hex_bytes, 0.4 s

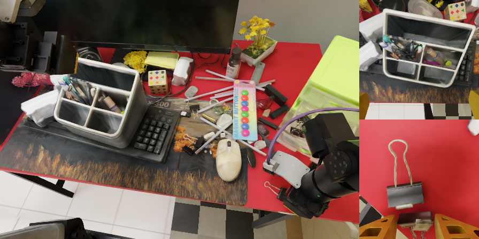R 235 522 104, -2 100 2, 67 0 74, 31. L -256 246 276, 5 89 45, 99 1 -13, 93. Camera 542, -6 85 52, 100 7 0

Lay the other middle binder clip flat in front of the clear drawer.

7F880683A7FF7F9809BD2800800800800800800000
